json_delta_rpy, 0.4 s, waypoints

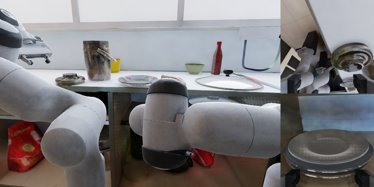R 545 87 431, 93 4 -38, 4 -100 -1, 78. L 371 650 776, -20 -66 -72, 95 -30 0, 78. Camera -387 71 839, 96 11 -26, 11 -99 0

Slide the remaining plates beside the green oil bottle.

{"right": {"position": {"x": 31.7, "y": 12.7, "z": -1.1}, "rotation": {"roll": -1.9, "pitch": -0.1, "yaw": -0.2}}, "left": {"position": {"x": -0.1, "y": 0.1, "z": 0.2}}}
